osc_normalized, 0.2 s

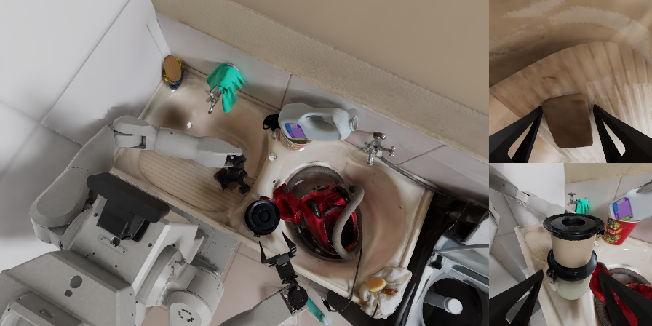R 223 -355 433, 62 75 -23, 77 -64 0, 89. L 362 -96 213, -39 -5 -92, -81 49 32, 83. Camera 202 -247 1549, 20 10 -97, 47 -88 0

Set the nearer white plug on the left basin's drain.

[0.000, 0.000, 0.000, 0.000, 0.000, 0.000, -0.99, 0.036, -0.002, 0.076, -0.019, 0.008, 0.000, -0.86]
